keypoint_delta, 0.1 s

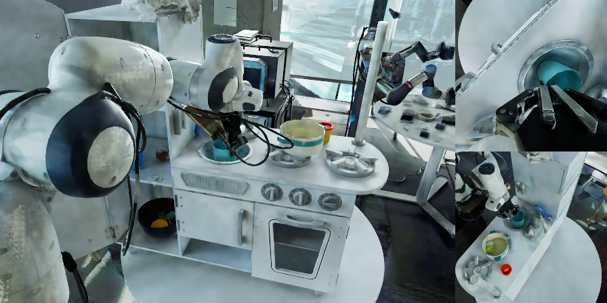R 13 474 846, 6 97 23, -54 -16 82, 5. Camera 486, 0 49 87, 100 0 0

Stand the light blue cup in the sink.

R500500500511503484489497516
